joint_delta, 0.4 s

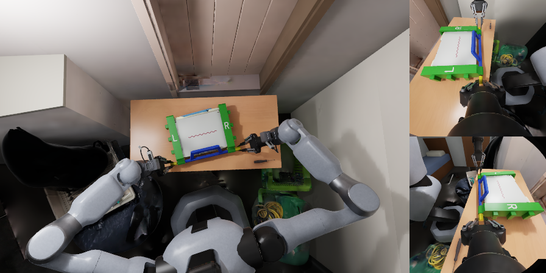R joints -138 -4 86 103 41 -3 -64, 351 -272 48, 4 65 -76, 100 -8 -1, 19. L joints 125 44 -72 -112 -63 19 31, 378 55 50, -4 -50 -86, -100 7 0, 14. Camera 284 -81 1363, 13 -4 -99, -31 -95 0

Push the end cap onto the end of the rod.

R500500501503506509503481 L504498492498492495495486
